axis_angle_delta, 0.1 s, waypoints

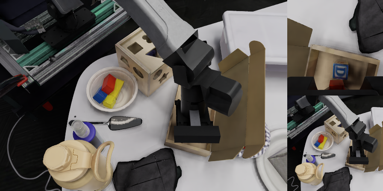R 532 9 33, 33 -18 -93, -77 -62 -16, 25. Camera 563 -229 582, -30 34 -89, 75 67 0

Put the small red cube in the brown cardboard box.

position: 0.6 0.0 -0.1; rotation: 0.14 -0.88 -0.45 1.5; gripper: 0.0
